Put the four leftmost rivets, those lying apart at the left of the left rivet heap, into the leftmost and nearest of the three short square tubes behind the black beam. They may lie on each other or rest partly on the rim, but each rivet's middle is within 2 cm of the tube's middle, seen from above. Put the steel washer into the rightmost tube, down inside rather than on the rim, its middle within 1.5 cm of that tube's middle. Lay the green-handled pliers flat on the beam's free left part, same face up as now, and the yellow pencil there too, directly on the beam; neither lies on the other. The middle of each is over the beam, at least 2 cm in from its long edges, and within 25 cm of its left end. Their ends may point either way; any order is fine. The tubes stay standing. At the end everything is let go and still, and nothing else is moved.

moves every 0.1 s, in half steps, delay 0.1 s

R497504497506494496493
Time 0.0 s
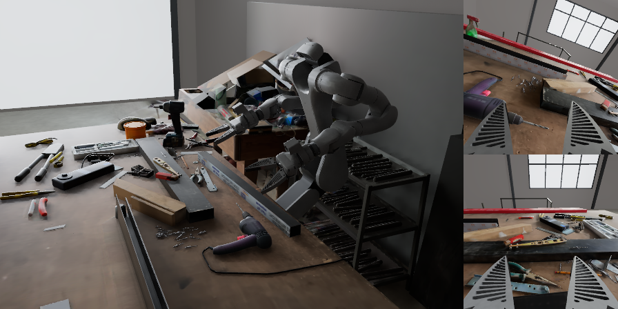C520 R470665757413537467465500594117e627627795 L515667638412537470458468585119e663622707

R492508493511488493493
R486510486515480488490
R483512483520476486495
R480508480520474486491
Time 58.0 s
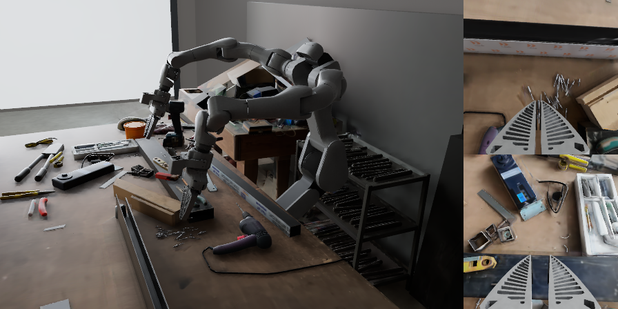C520 R389674792464592484458500591030e494579824 L453682596471595491461497592006e551575611

L477496564502506507500
L479498563500506506500
L479498565500506506500
L476500566502506505500e495496502
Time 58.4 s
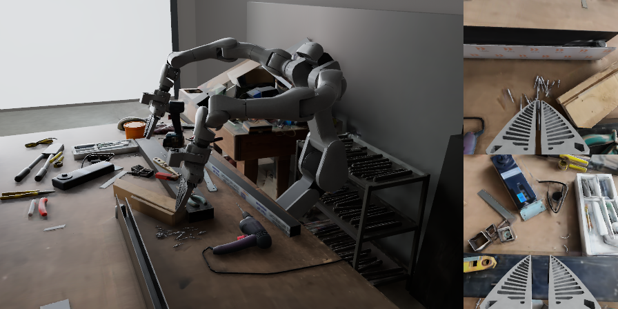C520 R389674792464592484458500591030e494579824 L447681611466594493466494594006e552576610

L476500566502506505500e492496505
L470494570502506507500
L472496571499506508500
L475502570500506506500
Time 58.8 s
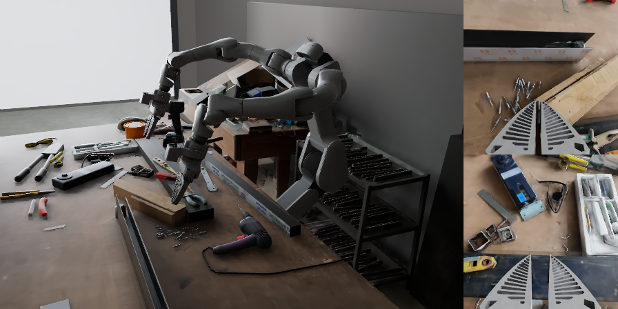C520 R389674792464592484458500591030e494579824 L442680622461592495469492595006e550576611

L477504570502508505500
L476504572502508507500
L475504570502506507500
L476506568500506506500e477498515
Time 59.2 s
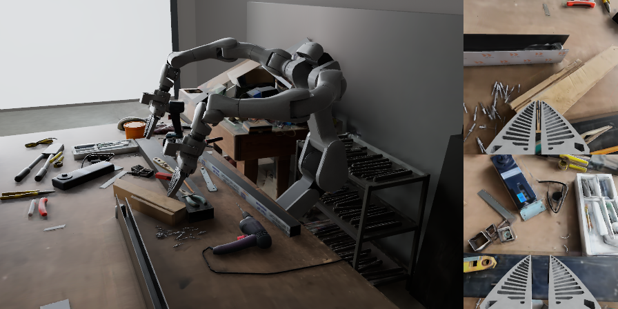C520 R389674792464592484458500591030e494579824 L437680636457590499474489596006e547577613

L476506568500506506500e476498519
L470494570502508507500
L470496570502508507500
L472500573499508508500
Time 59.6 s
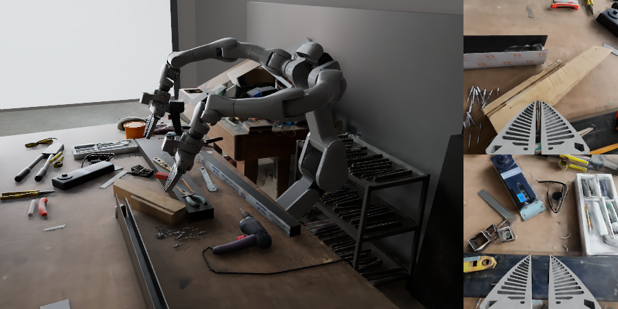C520 R389674792464592484458500591030e494579824 L430680651452588501479487597006e543578617

L474504571500506506500
L477504570500506506500
L475504570500506506500
L475504570502506507500
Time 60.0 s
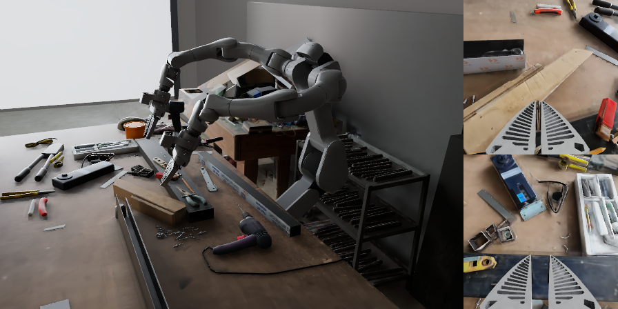C520 R389674792464592484458500591030e494579824 L426681663448586503483486598006e538580620

L476504568502506507500
L475504570502508507500e472502530
L475504570500508506500e471500534
L470496566500506506500
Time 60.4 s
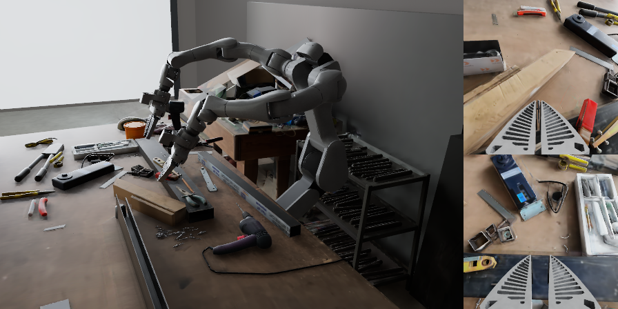C520 R389674792464592484458500591030e494579824 L421682677445583506488485598006e533581626

L469496569502506507500
L473502569502506507500
L474504571502506507500
L473504573502506507500
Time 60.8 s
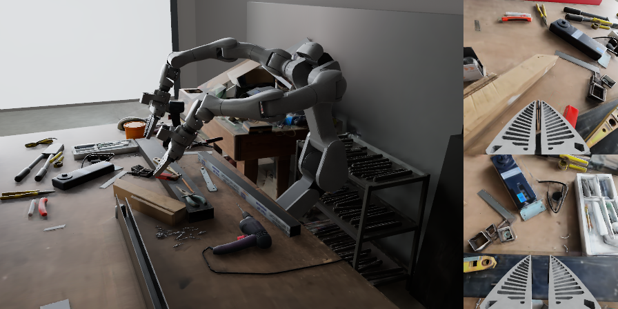C520 R389674792464592484458500591030e494579824 L415681690441580509493483598006e528582633

L476504572500508506500
L477504570500508506500
L476506572502506507500
L477506570502506507500
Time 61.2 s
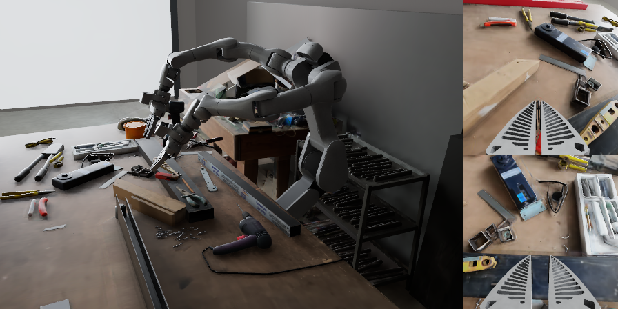C520 R389674792464592484458500591030e494579824 L409680704437577513498482598006e524585642

L477508570502506507500
L474508571500506506500
L477508570501508504500
L478512573502508507500
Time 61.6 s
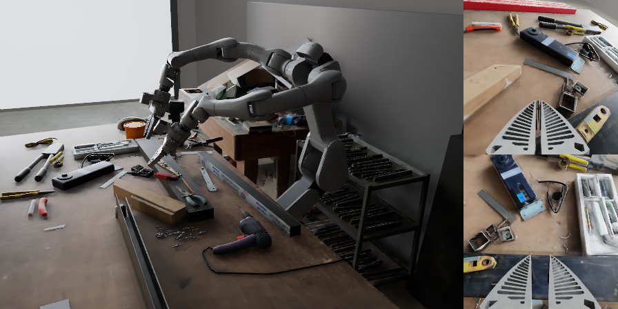C520 R389674792464592484458500591030e494579824 L403681717434574516503481598006e520587651

L477518570502508507500e488528555
L479520571502506505500
L482528568501506504500
L483534566501506504500
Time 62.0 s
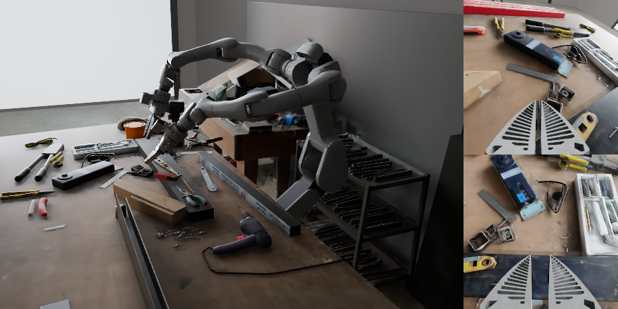C520 R389674792464592484458500591030e494579824 L398684730431570520508481598006e518591663

L483532560501506504500
L489520541
L493522531501504503500
L493526525e504524536
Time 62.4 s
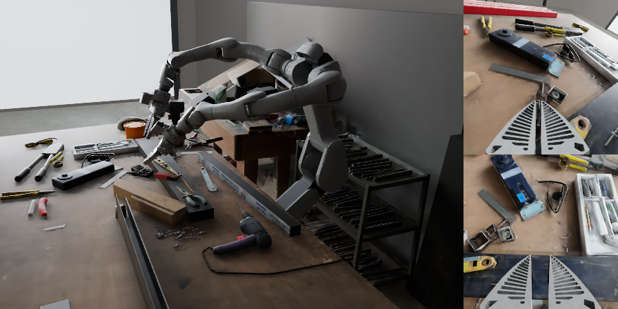C520 R389674792464592484458500591030e494579824 L394688739430568522512481597006e518594674

L496528522499502502500
L505530521
L504526512
L502522505
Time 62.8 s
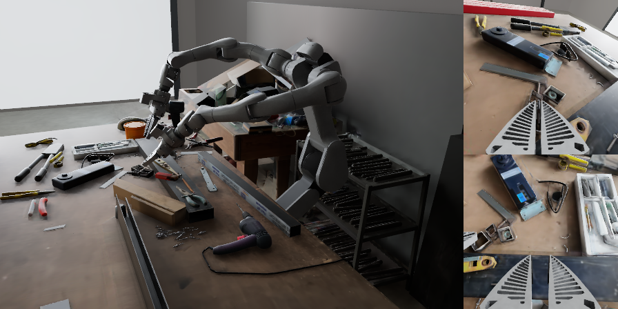C520 R389674792464592484458500591030e494579824 L393692742429567523513481597006e518596680

L506520502
L504518501
L502516501
L504516501
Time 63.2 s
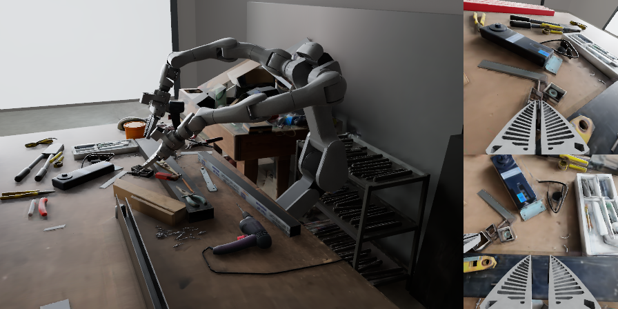C520 R389674792464592484458500591030e494579824 L393694742429567523513481597006e519598683

L503516503
L502512501
L504508501
L504506501
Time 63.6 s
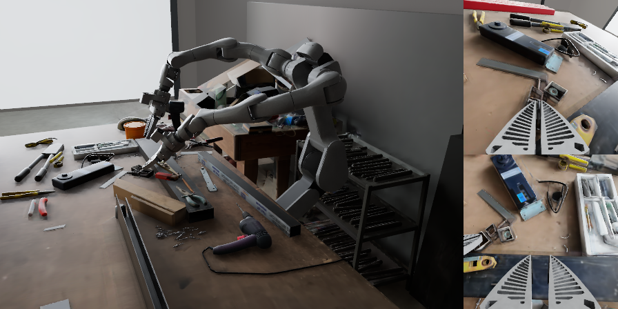C520 R389674792464592484458500591030e494579824 L393696742430567523513481597006e520598685

L502506501
L501506498
L503506499e500506494
L504504499e499504491
